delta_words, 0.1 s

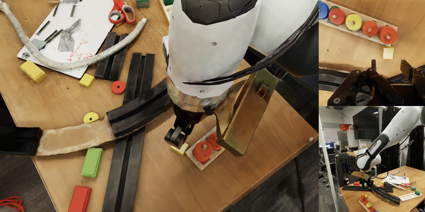R 60 499 201, 3 100 1, -52 2 -85, 48. Camera 596, 1 89 45, 100 -1 0

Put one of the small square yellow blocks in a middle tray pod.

R left 12 down 54 near 12 cw 2 tipleft 2 close 1
